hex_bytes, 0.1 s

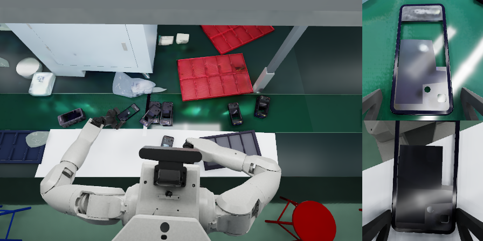R 39 1399 234, -13 91 -40, -93 2 37, 73. L -401 1400 557, 50 72 48, 66 3 -75, 89. Camera 1413, 1 93 36, 100 -2 0

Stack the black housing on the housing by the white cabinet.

83D82A7487CB80784A4CF84D83877F7E98047FF007
